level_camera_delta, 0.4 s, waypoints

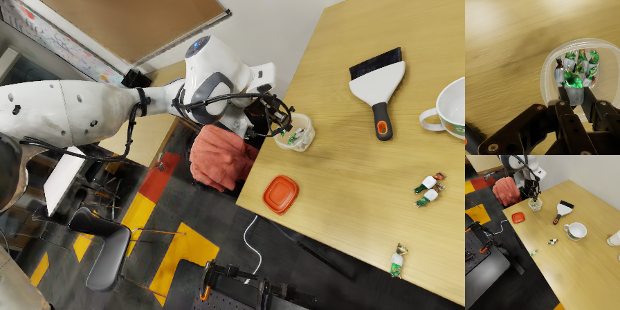R -252 505 513, -1 100 5, -59 -4 81, 20. Camera 631, -54 59 60, 74 67 0

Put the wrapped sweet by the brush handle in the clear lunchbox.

R499542518495487498480
